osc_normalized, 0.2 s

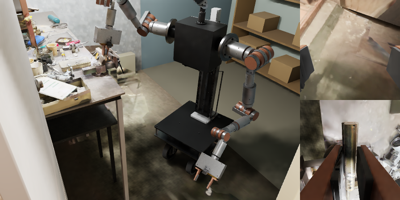R 666 -266 166, 26 -8 -96, 91 -30 27, 11. L 657 459 -386, 73 1 -68, 1 -100 0, 72. Base. Head -40 35. Camera 1554 878 788, -62 -55 -56, -67 75 0

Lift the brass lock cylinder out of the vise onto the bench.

[0.176, 0.124, -0.152, -0.063, -0.214, -0.005, 1.00, 0.000, 0.000, 0.000, 0.000, 0.000, 0.000, -0.99, 0.000, 0.000, 0.000, 0.000, 0.000]
